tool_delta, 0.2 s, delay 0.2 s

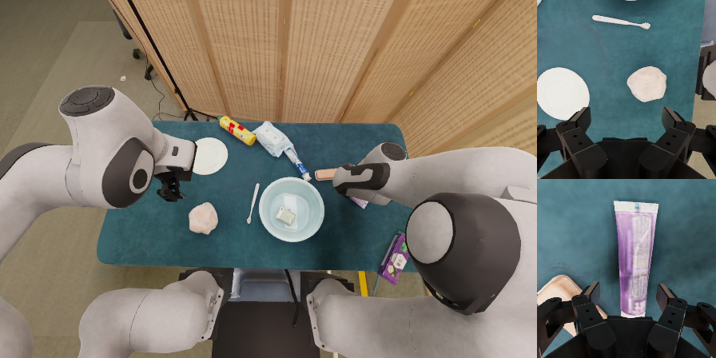R 350 808 276, 0 100 0, -60 0 -80, 68. L -255 533 205, -1 100 1, -5 1 -100, 85. Camera 846, -1 93 37, 100 1 0

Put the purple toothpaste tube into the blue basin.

R502502513500500500501
